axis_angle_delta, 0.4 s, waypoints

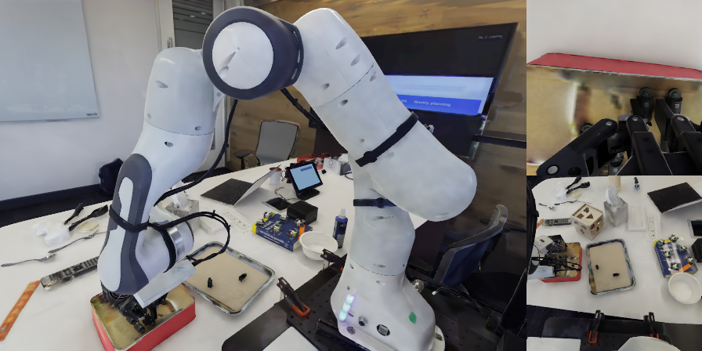R 403 324 75, 0 0 -100, -14 99 0, 19. Camera -131 487 664, 65 -68 -35, -70 -71 6

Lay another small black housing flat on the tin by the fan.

position: -0.2 -1.7 3.6; gripper: 2.0
